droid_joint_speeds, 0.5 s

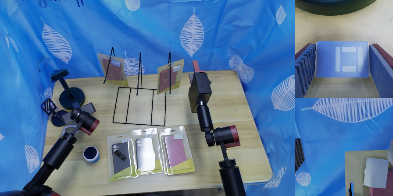R joints 116 -95 -102 -80 -21 19 112, 622 -178 294, 99 11 -3, -3 1 -100, 70. L joints -105 -102 112 -70 30 72 -59, 549 332 16, 44 24 -87, 50 -87 1, 42. Camera 62 -16 1005, 51 2 -86, 4 -100 0

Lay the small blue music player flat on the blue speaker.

[0.00, 0.00, 0.00, 0.00, 0.00, 0.00, 0.00, 0.01, 0.00, -0.01, 0.00, -0.16, -0.01, 0.14, 0.08, 0.47]
